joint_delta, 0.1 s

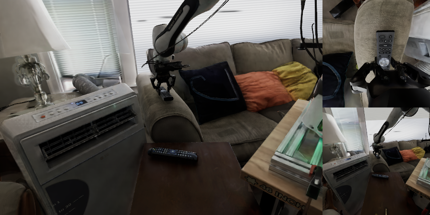R joints -4 49 8 -92 -10 141 40, 684 44 153, 0 0 -100, 48 87 0, 52. Camera 2 691 524, 66 -60 -44, -69 -72 -6

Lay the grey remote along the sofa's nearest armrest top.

R502509499510500497503461
